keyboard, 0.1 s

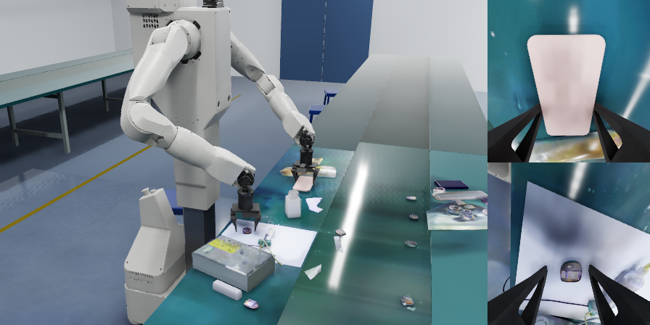R 7 858 1622, 0 100 0, 100 0 1, 67. L 290 858 2090, 0 100 0, -94 0 33, 78. Base. Camera 875, 0 34 94, 100 0 0

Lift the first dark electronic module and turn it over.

R> a1 x14 L> a1 f1 x18
